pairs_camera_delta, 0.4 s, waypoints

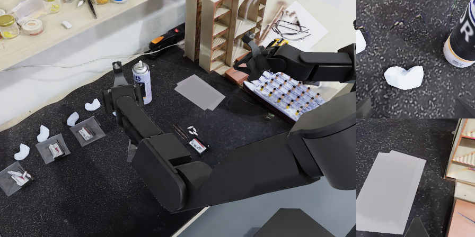R 190 -167 1197, -69 5 72, 53 -64 56, 0. L -169 -55 1143, -15 2 99, 97 -18 15, 67. Camera 920, 0 -66 -75

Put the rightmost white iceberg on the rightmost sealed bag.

R: position x=+0 y=+0 z=+0 rotation rx=+0.0 ry=+0.0 rz=-0.1 | L: position x=-16 y=+9 z=+26 rotation rx=-0.8 ry=+0.3 rz=+0.0 grip=+1
